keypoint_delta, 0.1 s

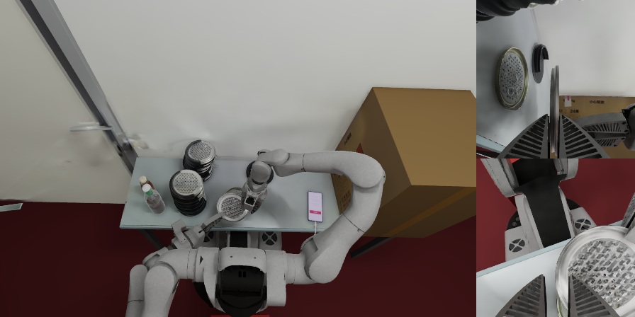R 78 1150 444, -10 99 -13, -93 -5 35, 29. L -48 1169 418, 73 17 66, 13 -99 11, 11. Camera 1295, 2 85 53, 100 -3 0

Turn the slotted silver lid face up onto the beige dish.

R501488503504500499496499502 L500500500499511499501490501
